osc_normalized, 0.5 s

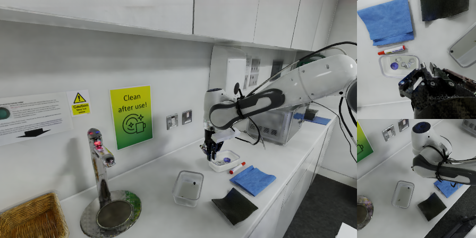R 644 62 94, 0 -6 -100, 19 98 -6, 22. Camera 165 658 555, 74 -59 -33, -62 -78 1

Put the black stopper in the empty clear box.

[-0.037, 0.406, -0.025, -0.021, 0.041, -0.548, 0.49]
